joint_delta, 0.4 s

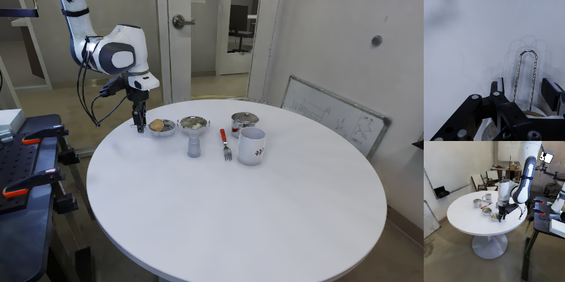R joints 24 39 0 -133 -6 172 51, 438 209 20, -1 0 -100, 35 94 0, 50. Camera 328 -597 455, 38 76 -53, 91 -42 4

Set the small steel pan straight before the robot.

R500495500496500499500456
